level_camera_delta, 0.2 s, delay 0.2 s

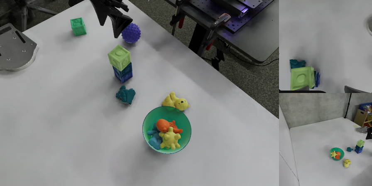R -100 422 446, -49 74 -45, -67 1 74, 72. Camera 627, -1 89 45, 100 1 0

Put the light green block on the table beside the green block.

R532501474502489499502
